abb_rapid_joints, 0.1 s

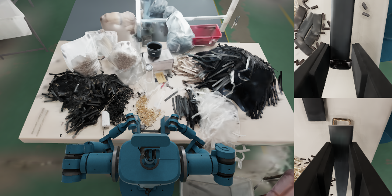R joints 127 -95 36 105 39 -112 -16, 330 -103 53, 0 26 -97, -100 1 0, 15. L joints -105 -103 154 -112 -15 118 16, 334 70 48, 0 -21 -98, -100 -1 0, 22. Camera -148 22 1396, 51 -1 -86, 1 -100 1
T_ROB_R: MoveAbsJ [127.1,-94.8,36.1,104.9,39.2,-112.5,-15.7], vmax, fine, tool0;
T_ROB_R: g_MoveTo 14.9;
T_ROB_L: MoveAbsJ [-105.3,-102.8,153.6,-111.9,-14.9,118.2,16.1], vmax, fine, tool0;
T_ROB_L: g_MoveTo 22.1;

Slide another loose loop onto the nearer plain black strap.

T_ROB_R: g_MoveTo 8.6;
T_ROB_L: MoveAbsJ [-105.3,-103.3,154.0,-111.2,-14.5,117.8,15.9], vmax, fine, tool0;
T_ROB_L: g_MoveTo 15.3;
